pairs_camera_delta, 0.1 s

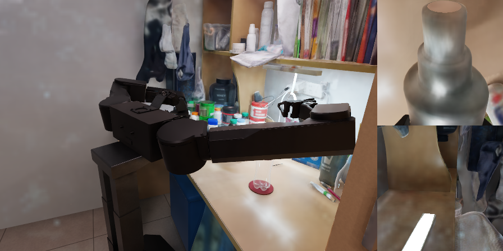R 428 -89 971, -25 -29 92, -97 11 -23, 90. L -25 -13 1368, 14 83 54, -12 -53 84, 45. Base. Camera 540, 0 -94 -34

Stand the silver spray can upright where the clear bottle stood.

R: grip=+1 | L: position x=-1 y=+0 z=-10 rotation rx=-7.1 ry=-3.4 rz=-1.8 grip=-45 | base forward=+0 left=+0 turn_left=+0.0
